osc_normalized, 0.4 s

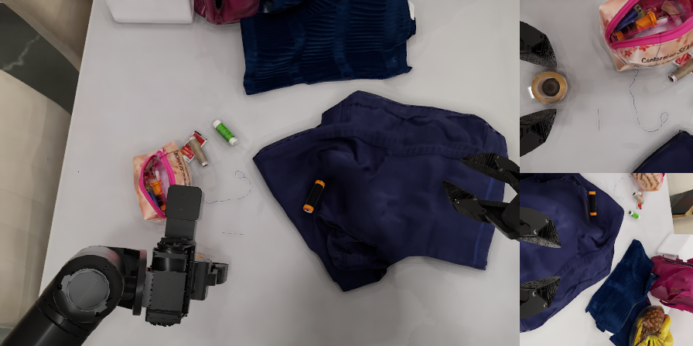R 395 -289 169, 69 34 -64, 56 -81 17, 39. L 369 132 24, 25 -10 -96, -34 -94 1, 55. Camera 200 59 958, 31 -7 -95, -21 -98 0

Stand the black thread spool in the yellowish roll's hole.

[0.067, 0.317, -0.106, -0.406, 0.084, 0.658, 0.24, -0.030, 0.222, 0.284, -0.040, -0.052, -0.178, -0.21]
